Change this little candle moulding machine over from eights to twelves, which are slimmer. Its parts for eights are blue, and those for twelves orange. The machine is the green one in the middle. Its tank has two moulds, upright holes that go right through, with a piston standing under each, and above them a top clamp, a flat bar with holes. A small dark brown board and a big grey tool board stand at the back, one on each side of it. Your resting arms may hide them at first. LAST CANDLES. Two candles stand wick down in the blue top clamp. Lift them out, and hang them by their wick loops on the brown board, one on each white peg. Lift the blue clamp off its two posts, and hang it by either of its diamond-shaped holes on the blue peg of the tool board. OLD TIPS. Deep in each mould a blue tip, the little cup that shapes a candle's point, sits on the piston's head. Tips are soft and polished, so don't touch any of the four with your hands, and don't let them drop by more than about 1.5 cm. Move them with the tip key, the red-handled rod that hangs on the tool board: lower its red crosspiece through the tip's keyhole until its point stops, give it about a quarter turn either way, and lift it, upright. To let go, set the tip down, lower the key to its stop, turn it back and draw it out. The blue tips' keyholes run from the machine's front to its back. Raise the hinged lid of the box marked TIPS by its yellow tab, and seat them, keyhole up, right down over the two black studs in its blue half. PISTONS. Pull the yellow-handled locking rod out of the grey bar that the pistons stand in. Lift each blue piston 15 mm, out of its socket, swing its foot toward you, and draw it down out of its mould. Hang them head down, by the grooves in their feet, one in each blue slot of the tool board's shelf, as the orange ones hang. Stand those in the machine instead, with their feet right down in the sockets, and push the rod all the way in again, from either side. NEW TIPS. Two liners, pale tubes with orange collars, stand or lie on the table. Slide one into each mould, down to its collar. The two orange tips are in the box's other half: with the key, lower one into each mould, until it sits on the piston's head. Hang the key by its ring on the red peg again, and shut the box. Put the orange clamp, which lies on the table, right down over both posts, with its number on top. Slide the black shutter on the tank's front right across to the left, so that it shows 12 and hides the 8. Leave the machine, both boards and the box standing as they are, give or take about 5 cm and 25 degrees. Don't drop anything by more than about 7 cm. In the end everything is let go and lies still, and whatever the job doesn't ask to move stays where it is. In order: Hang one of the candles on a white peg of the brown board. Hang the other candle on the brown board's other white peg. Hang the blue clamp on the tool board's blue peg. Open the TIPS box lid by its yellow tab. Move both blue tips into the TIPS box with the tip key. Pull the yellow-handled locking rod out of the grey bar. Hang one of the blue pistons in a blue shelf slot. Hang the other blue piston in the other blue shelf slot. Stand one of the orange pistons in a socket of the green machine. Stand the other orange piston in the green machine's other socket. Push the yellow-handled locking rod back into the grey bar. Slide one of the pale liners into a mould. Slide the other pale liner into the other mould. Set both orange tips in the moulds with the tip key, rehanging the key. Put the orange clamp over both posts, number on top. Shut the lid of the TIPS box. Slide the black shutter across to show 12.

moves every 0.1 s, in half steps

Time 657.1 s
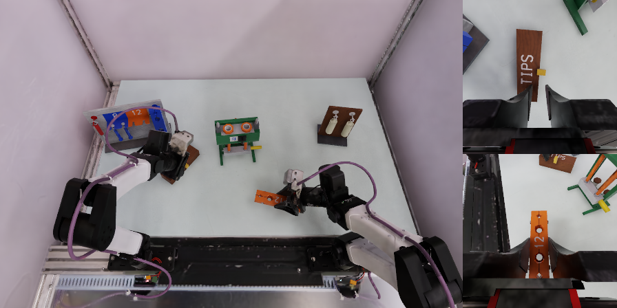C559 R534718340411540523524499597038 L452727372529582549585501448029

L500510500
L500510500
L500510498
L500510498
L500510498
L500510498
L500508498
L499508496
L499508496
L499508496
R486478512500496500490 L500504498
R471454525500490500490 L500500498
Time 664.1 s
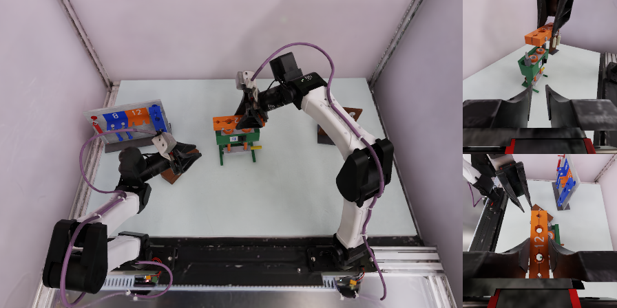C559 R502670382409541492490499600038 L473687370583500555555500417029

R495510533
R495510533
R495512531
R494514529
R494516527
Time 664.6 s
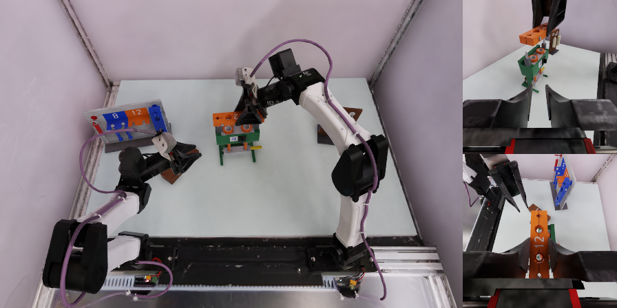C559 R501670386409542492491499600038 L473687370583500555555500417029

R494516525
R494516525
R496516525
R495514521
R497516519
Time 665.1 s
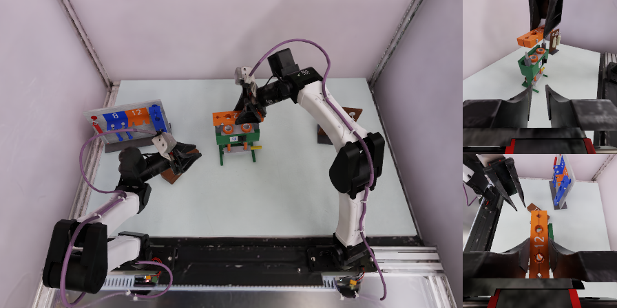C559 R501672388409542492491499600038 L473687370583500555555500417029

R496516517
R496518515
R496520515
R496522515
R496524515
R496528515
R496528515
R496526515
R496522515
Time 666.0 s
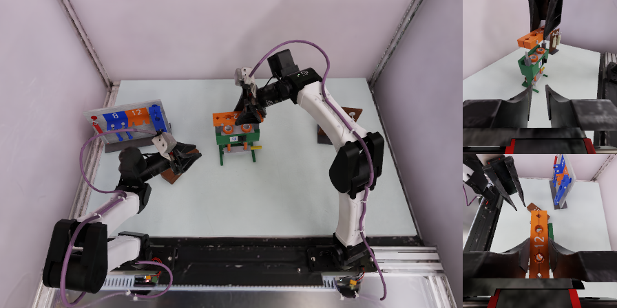C559 R501673388409542492490499600038 L473687370583500555555500417029

R496520515
R496520515
R496518511
R497508505
hold
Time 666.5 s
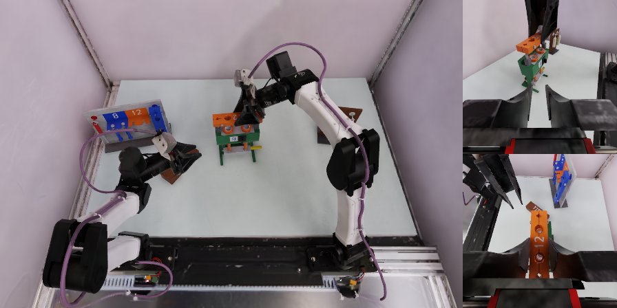C559 R501676390409541491490501600038 L473687370583501555555500417029

R500492498
R500492498
R500492498
R500494498
R500494498
R500494498
R500494498
R500494498
R500494498
R500494500
R502494500
R502496500
R500498500
R500500500
R500502500
R502504500
R502506500
R502510500
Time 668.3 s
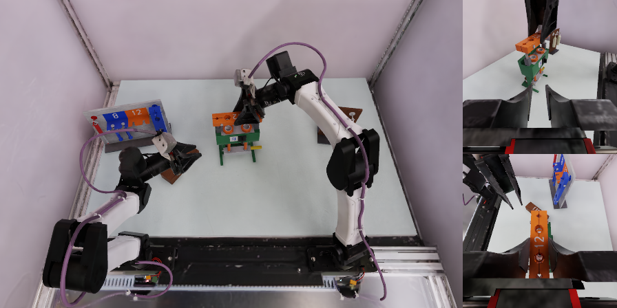C559 R500676391409541491490500599038 L473687370583501555555500417029

R502512498
R502514498
R502514498
R502512498
R502512498
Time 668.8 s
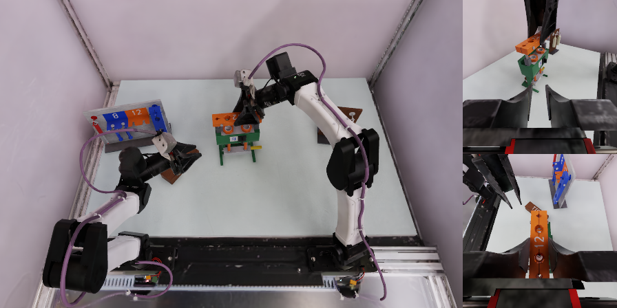C559 R500677391409541491490499599038 L473687370583501555555500417029

R503512495
R503510495
R504508497
R502506498
R502504498
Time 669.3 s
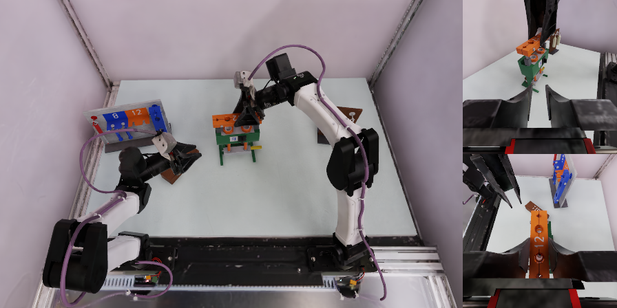C559 R500678391409541491490500599038 L473687370583501555555500417029

R502504498
hold
hold
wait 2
R502500500
R502504498
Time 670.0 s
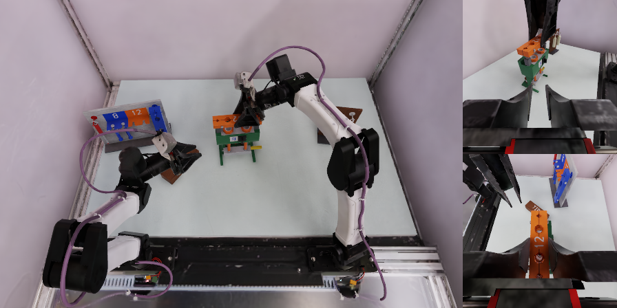C559 R501679390409541491490500599038 L473687370583501555555500417029

R502506498
R502508500
R502510500
R502510500
R502510500
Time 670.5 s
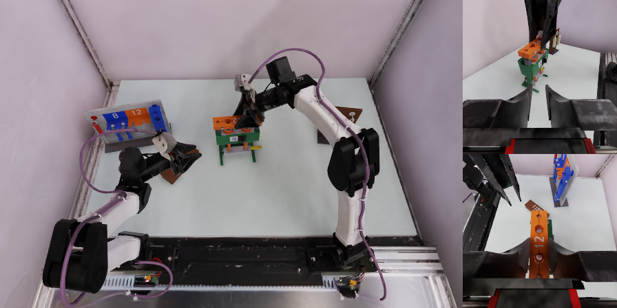C559 R501681390409541491490500599038 L473687370583501555555500417029

R500508500
R500508500
R500508500
R500508500
R500506500
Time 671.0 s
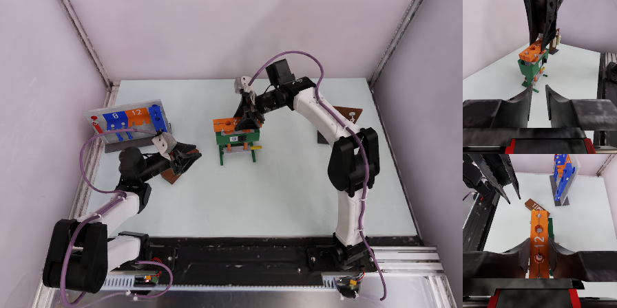C559 R501683390409541491490500599038 L473687370583501555555500417029

hold
hold
hold
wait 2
R500502500498500500525
R500502500498500500525
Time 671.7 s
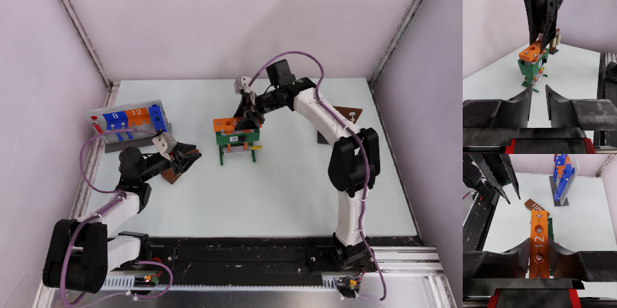C559 R501683390409541491490499599048 L473687370583501555555500417029

R500502500498500500524
hold
R502504500
R500504500
R500504500
R500504500
R502504500
R500504500
hold
R504494501
R510484502
R514474502 L518506501496486501500
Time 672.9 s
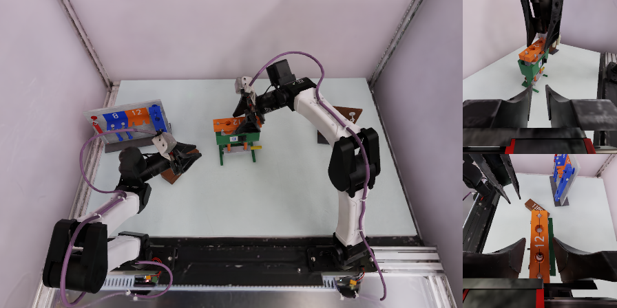C559 R501683390409541491490500599062 L473687370583501556556500417029

R518466501 L537510505492470503500
R527450504 L551514504488458504500
R535442503 L548514507486446504500
R544438499504500501500 L531518520485436506500
R550442497 L522520527483430507500
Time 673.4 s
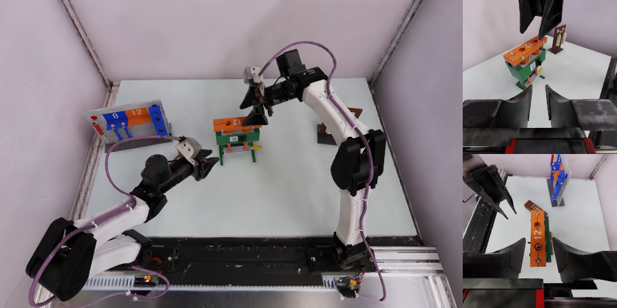C559 R507674392409540493492499600062 L487690367573508568568499427029

R561458477500510502500 L519512532484428504500
R569456459501520504500 L518502536486426502500
R554464457503520504500 L503496532491440497500
R552460456507528507500 L502492528491440497500
R550466466511534508500 L508492525491440495500
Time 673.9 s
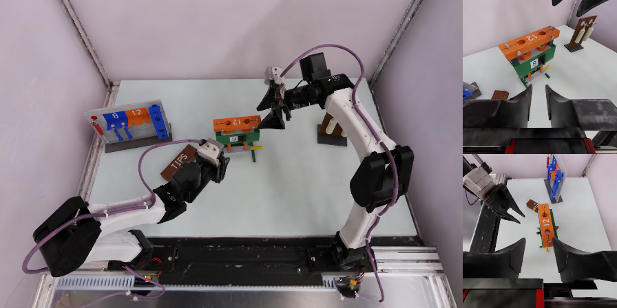C559 R519669383407538502503500600062 L494694369549518586587499451029

R541492476505532505500 L511488521493450495500
R550488484505538505500 L524492511493452495500
R553482490509544507500 L516498512491448497500
R545496493505540503500 L514494512493456497500
R553490486507544503500 L523498507493456497500
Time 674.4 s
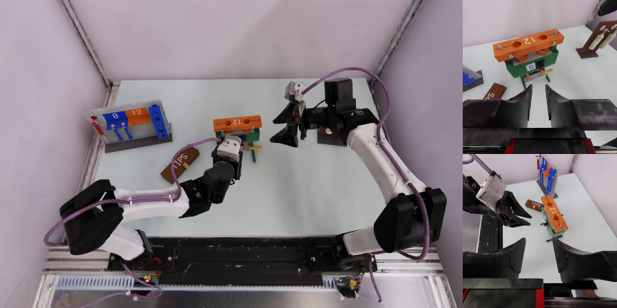C559 R529667373408533520522501598062 L502694370527523593596500472029

R555480490509546505500 L517504504492450499500
R550496495505540503500 L515500504494456499500
R559494489503546504500 L517506508494460499500
R557490491503546504500 L502510514494460501500
R553502492500542502500 L500508516494464501500
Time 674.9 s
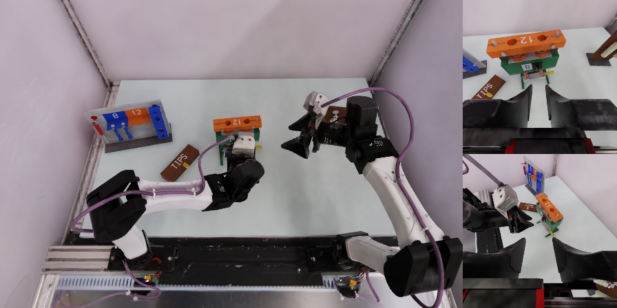C559 R538665365413528541542499591062 L508695372507527596600500493029

R551498492500540502500 L498506516496474501500
R544498499500536502500 L488506512498484500500
R545506501498534502500 L486502512502488498500
R541506504496532501500 L490498514504490497500
R536504509498528500500 L492498515504492497500
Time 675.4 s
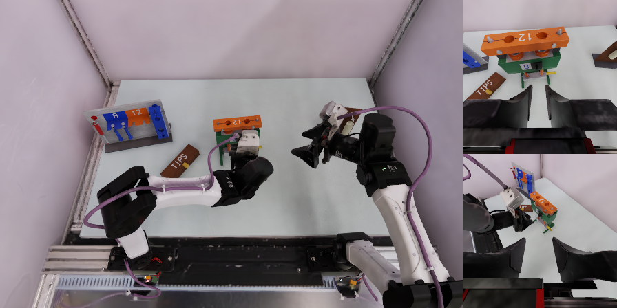C559 R544664360419525553555499584062 L508697373502530595600501498029

R528504512498524500500 L492496515503492495500
R520512515496520499500 L493492521503492495500
R517512520495516497500 L495492523503492495500
R513510522495514497500 L498494527505494495500
R511510523495512497500 L500492528505494493500
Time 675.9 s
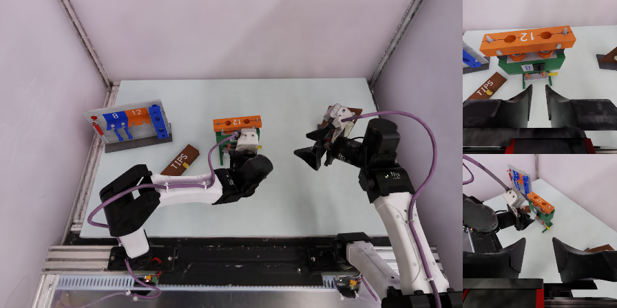C559 R546663359422523558559499580062 L507699376499530595600502500029

R511510523495512497500 L502490524505496493500
R511510521495510497500 L503488518503498495500
R511508519497508496500 L504488512
R508502513500506498500 L505488509
R505500509 L505488509
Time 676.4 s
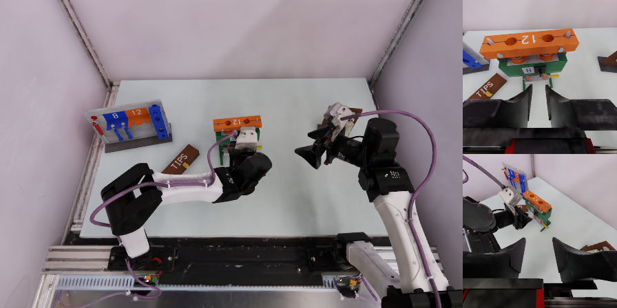C559 R548664361425525561563500578062 L507699378498529596600502501029

R503496506 L505490509
R500494502 L505490507
R500494500 L505494505
R498492500
R498494500
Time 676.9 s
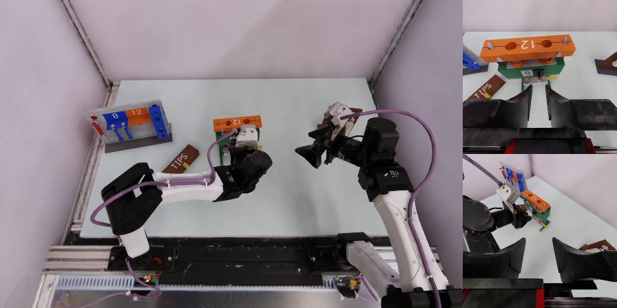C559 R548664361425526561563500577062 L508697379499528596600500501029

R498494498
R498494498
R498494500
R498496500
R498496500
R498496498
R498496498
hold
L499502506500496500500
L498502512
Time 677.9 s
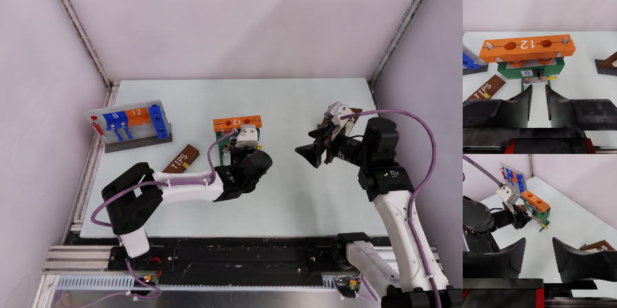C559 R548664362425525562564499577062 L508697379499528596600500502029

L496504517500492500500
L495504519500490500500
L496502517500490500500
L494502513500490500500
L489504510500492500500
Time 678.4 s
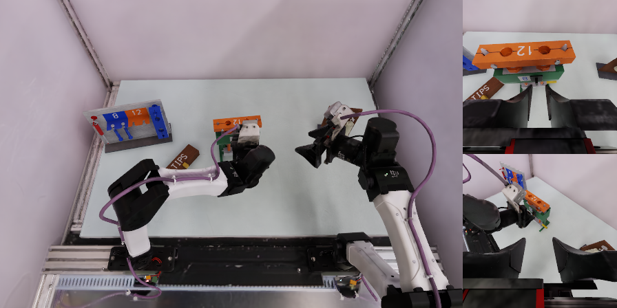C559 R548664362425525562564499577062 L509698383496528596600499504029

L487506508500494502500
L487506508500494502500
L489506508
L493504505
L494502503
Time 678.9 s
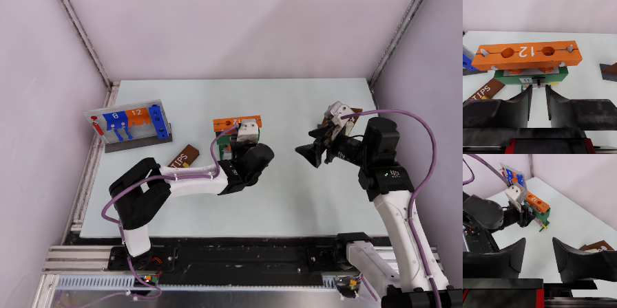C559 R548664362425525562564499577062 L507699384494529596600500506029

L492500501
L490498500
L486498498
L481500497
L477500495
L475500494
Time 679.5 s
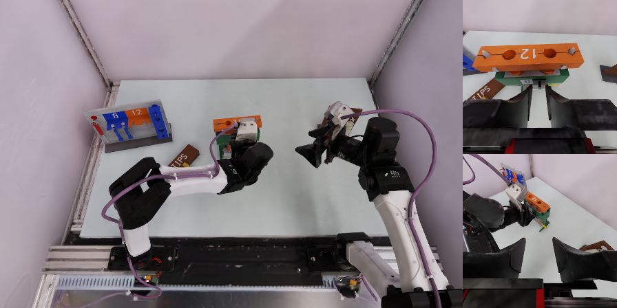C559 R548664362425525562563499577062 L507699385494528596600500507029

L471502492
L470498490
L472494488
L472490488
L472488488
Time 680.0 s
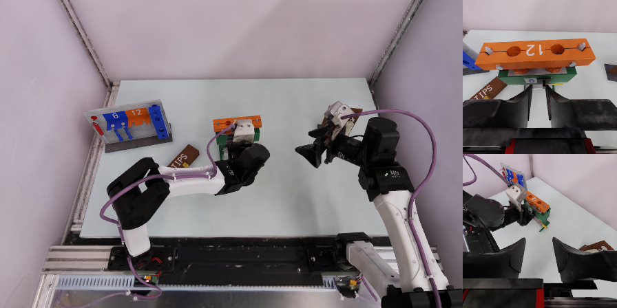C559 R548664362425525562563499577062 L504700385493529596600501507029

L470488490
L470488490
L468488491
L470488490
L470488490
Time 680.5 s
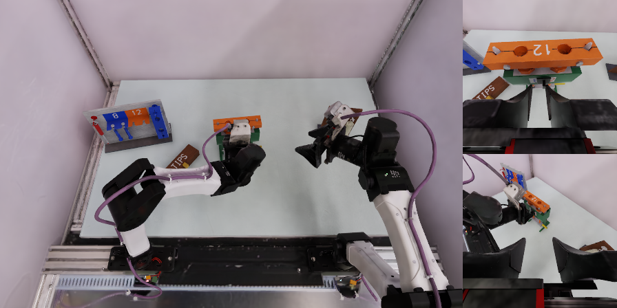C559 R548664362425525562563499577062 L502700384494529595600501507029

L474490490
L474490490
L474490490
L472490490
L474490492
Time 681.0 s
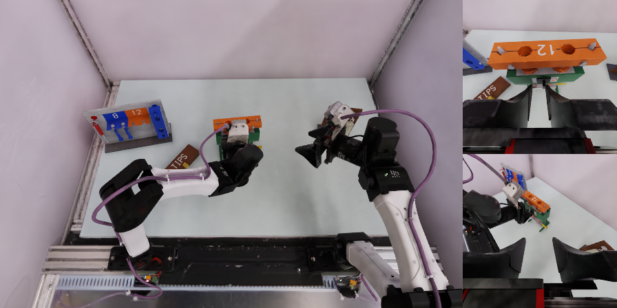C559 R548664362425525562563499577062 L501700384494529596600500507029

L478490491
L480490491
L480490491
L480490491
L483490492
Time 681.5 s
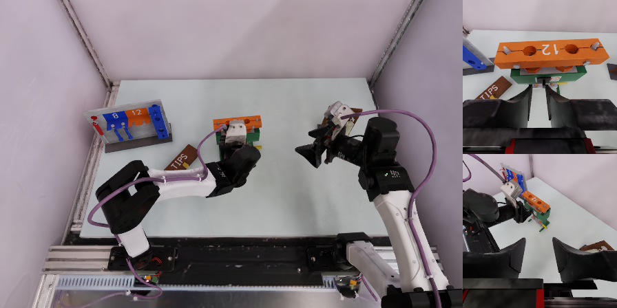C559 R548664362425525562563499577062 L499699383494529596600500506029

L489494496
L494498499
L496504501
L496504501
L498504500
L498504500
L498504500
L496504501
L498504500
L498504500
L498504500
L498504500500498500534
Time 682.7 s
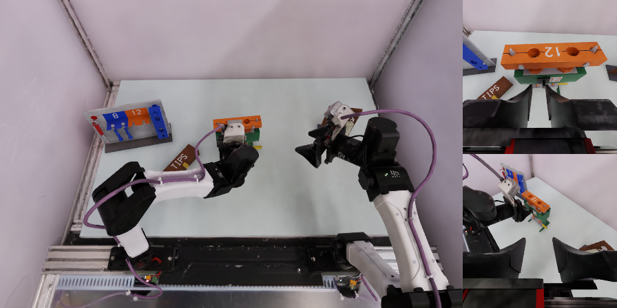C559 R548664362425525562563499577062 L498698383494528596600499507033

L498504500500498500534
L500504500498500500525
L504506499
L506506499
L506506497
L506506499
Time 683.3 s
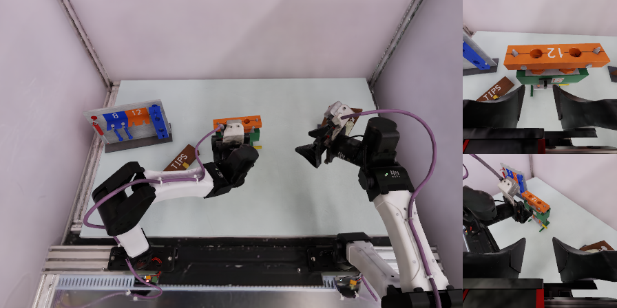C559 R548664362425525562563499577062 L497698383492527596600500508063

L507502491
L509500482
L512496470
L510490462
L512480446501502496500
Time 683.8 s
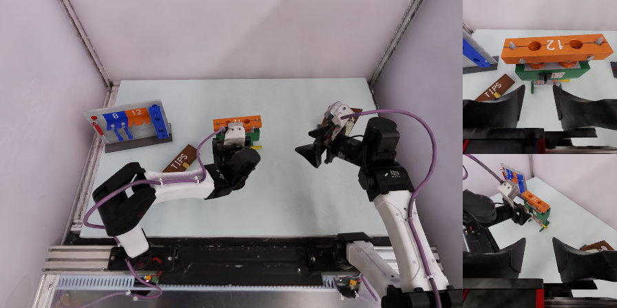C559 R548664362425525562563499577062 L498700380492530595600502507063

L508470434503502495500
L487450429505508493500
L469436426505514493500
L442426438505526493500
L434418449505538495500
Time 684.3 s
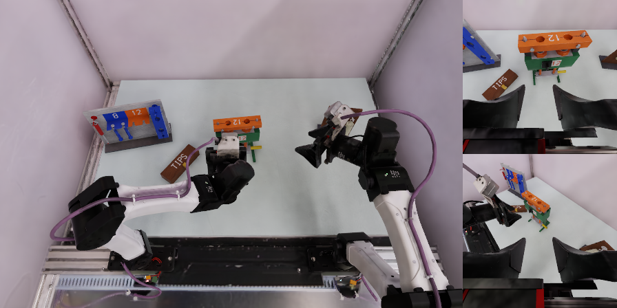C559 R548664362425525562563499577062 L495694369499529596600500501063

L433420456504550499500
L441424460504558501500
L446428464503562504500
L449440459501566510500
L453448455500568514500
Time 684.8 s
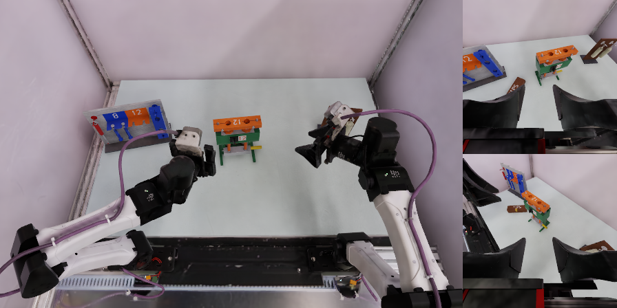C559 R548664362425525562563499577062 L477674363526523594596494474063

L456456448498572516500
L459460443498576516500
L467450440498580512500
L496450446501568508500
L527460451503558504500
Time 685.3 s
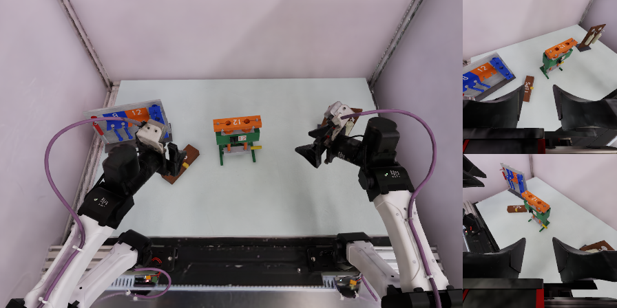C559 R548664362425525562563499577062 L461668359546527585588499453063

L550478456504548501500
L542480467504534499500
L527472480508522499500
L522470487510518499500
L521466489512516496500
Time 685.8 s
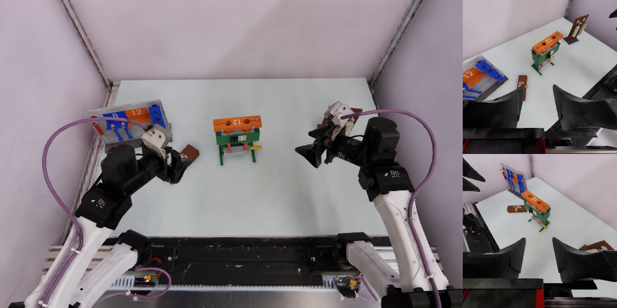C559 R548664362425525562563499577062 L465669355557530577581498441063

L517466491512512496500
L512474496510508497500
L506482501506504497500
L501488504
L499492504
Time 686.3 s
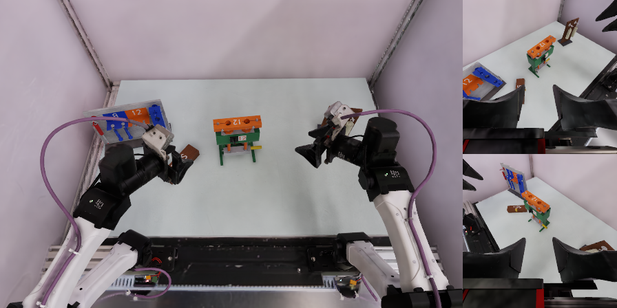C559 R548664362425525562563499577062 L467666354561527574577499436063

L497492505
L497498505
L497500505
hold
hold
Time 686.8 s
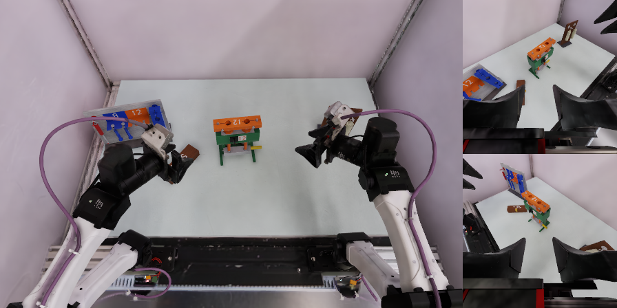C559 R548664362425525562563499577062 L467665354562525575577500436063

hold
hold
hold
hold
hold
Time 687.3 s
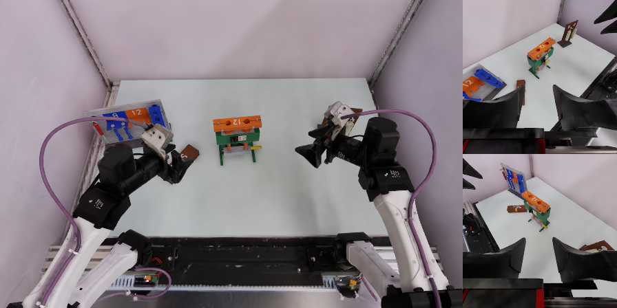C559 R548664362425525562563499577062 L467665354562525575577500436063

hold
hold
hold
hold
hold
